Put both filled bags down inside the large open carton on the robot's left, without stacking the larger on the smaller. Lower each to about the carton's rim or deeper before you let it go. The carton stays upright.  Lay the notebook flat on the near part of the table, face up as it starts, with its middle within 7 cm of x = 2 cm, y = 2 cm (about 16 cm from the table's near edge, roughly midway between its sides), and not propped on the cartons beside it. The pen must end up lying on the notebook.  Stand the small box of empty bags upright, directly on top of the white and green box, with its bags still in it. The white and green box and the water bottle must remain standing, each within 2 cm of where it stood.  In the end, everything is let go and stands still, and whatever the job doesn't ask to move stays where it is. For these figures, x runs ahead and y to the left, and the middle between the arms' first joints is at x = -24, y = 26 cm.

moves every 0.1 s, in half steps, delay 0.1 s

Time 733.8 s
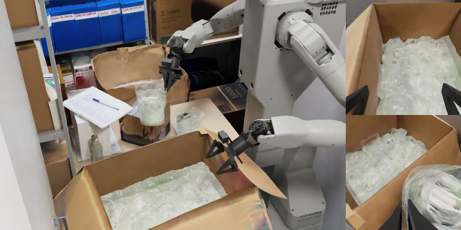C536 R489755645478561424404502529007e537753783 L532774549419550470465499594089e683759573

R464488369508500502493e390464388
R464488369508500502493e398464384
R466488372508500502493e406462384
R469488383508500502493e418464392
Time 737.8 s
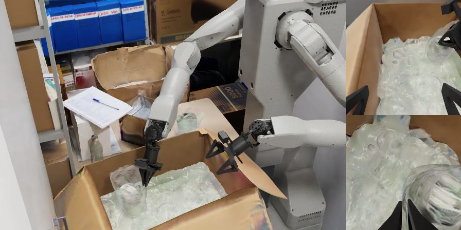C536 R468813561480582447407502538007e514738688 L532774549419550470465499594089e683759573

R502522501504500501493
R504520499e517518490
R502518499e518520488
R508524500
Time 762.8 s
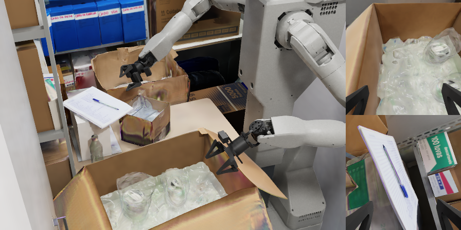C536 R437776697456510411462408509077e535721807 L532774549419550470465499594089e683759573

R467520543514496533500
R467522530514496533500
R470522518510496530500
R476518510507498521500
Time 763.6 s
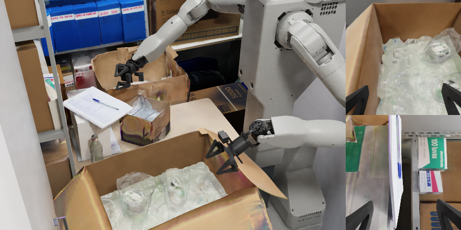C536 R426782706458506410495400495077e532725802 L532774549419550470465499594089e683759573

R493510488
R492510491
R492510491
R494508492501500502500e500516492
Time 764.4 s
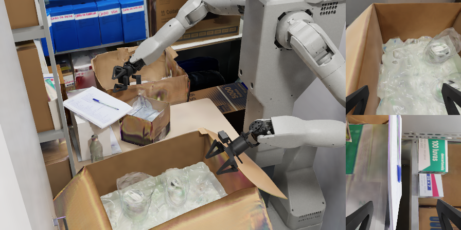C536 R423782702458506409498400495077e530728798 L532774549419550470465499594089e683759573

R501506504
R501504504
hold
hold
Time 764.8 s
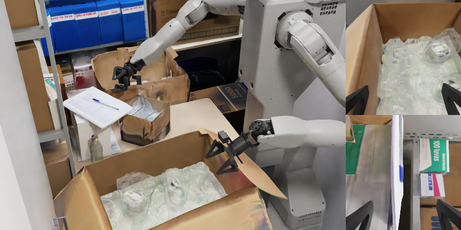C536 R424783702458506409498400494077e530728798 L532774549419550470465499594089e683759573

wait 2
R498506493500502500473
R496510486500502500473
R490518476500502500485
R489522464
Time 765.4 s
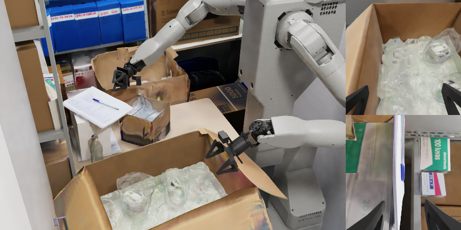C536 R423785702457506410498400494048e529729797 L532774549419550470465499594089e683759573

R486520454
R484518448
R479510448
R480504453
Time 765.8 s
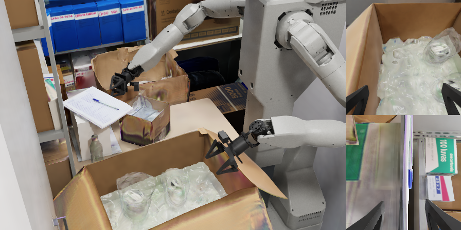C536 R420789694457507410497400494049e526733791 L532774549419550470465499594089e683759573

R484498460
R488496476
R487492482
R488496484
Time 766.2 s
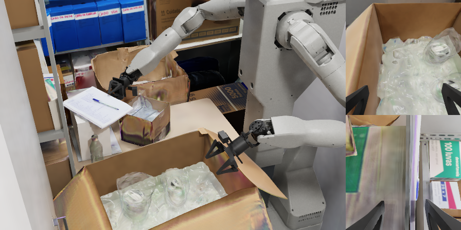C536 R419791688457507410497400494049e524736786 L532774549419550470465499594089e683759573

R488496482
R491494479
R489494480
R488494482
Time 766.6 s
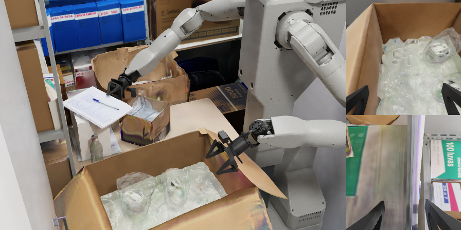C536 R417792686457507410496400494049e523736784 L532774549419550470465499594089e683759573

R490496483
R493494488
R495494495
R497494497
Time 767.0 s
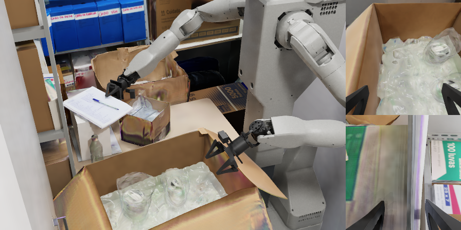C536 R416792684457507410496400494049e522737782 L532774549419550470465499594089e683759573

R496494499
R496494501
R496494499
R496494499
R496496499
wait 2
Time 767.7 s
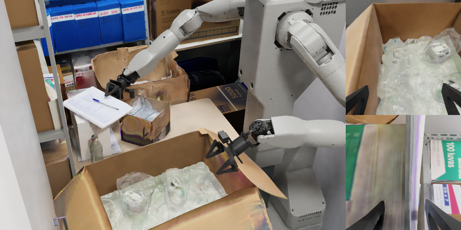C536 R416791684457507410497400494049e522737782 L532774549419550470465499594089e683759573

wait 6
R502498501
R500494500
R499488502
R499484502
R499486502
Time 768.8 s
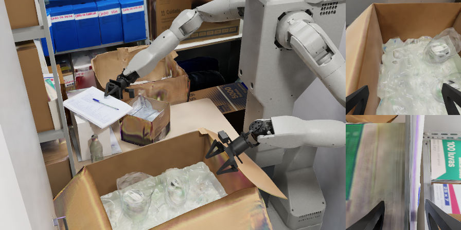C536 R415791683457507410496400494049e521737782 L532774549419550470465499594089e683759573

R499492502
R498498506
R501500504
R501500504
R501500504
hold
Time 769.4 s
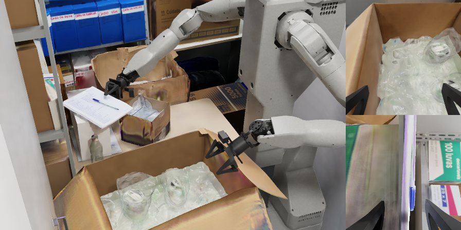C536 R415789682457507410497400494049e521736782 L532774549419550470465499594089e683759573

hold
hold
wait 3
R500500500500502500460
R500500500500502500460
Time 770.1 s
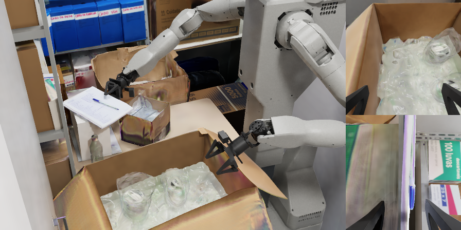C536 R415789683457507410497400494042e521736783 L532774549419550470465499594089e683759573

R500500500500500500465
R499500502500500500485
R500506500502500499494
R500504500501500498494
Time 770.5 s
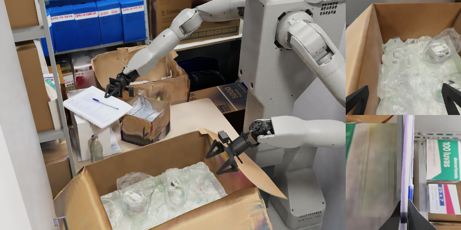C536 R415788682456506410498400495006e521736783 L532774549419550470465499594089e683759573

R500502500501500498494
R502496501
R501488502
R501472511
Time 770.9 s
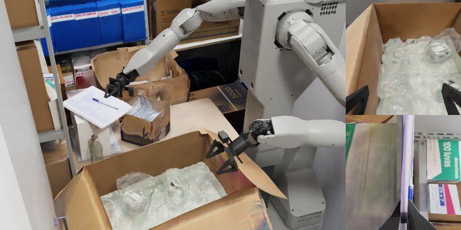C536 R415788682456506410497400494006e522735783 L532774549419550470465499594089e683759573

R502458513
R505448518
R503440518
R499450512496500505494
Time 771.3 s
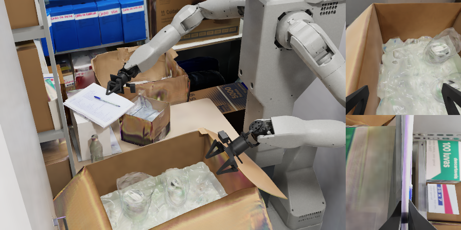C536 R417784685457511410494401491006e523733787 L532774549419550470465499594089e683759573

R493458504492502506495
R488466497492502506495
R491468493490500506495
R494468492490500506495
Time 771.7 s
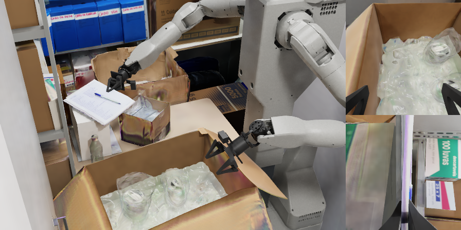C536 R417783688456512411494401489006e524731790 L532774549419550470465499594089e683759573

R493468494492500506495
R495476496
R497484495
R499490498
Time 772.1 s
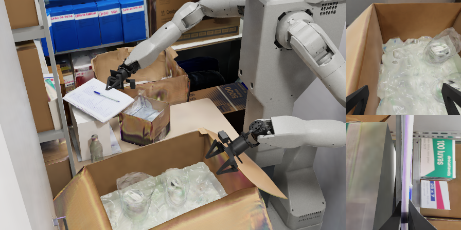C536 R417779687456509411496400492006e524730790 L532774549419550470465499594089e683759573

hold
hold
hold
R504500499
R508500502
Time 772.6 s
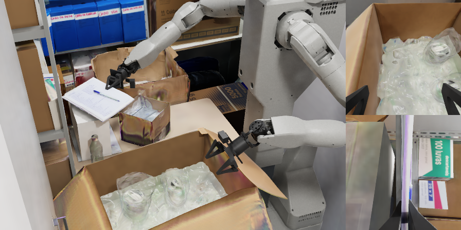C536 R417779687456508410497400493006e524730790 L532774549419550470465499594089e683759573

R521502506500502500495
R530504511
R544508521501504498495
R550510529501506498495
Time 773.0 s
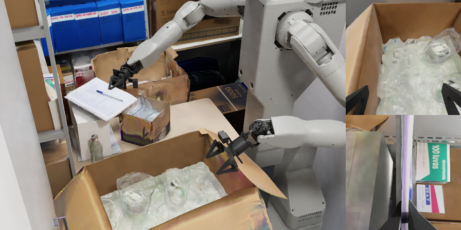C536 R421777685456507410497400494006e526729793 L532774549419550470465499594089e683759573

R560510530503506497494
R567512529
R568510530502504499494
R568510530502506499494
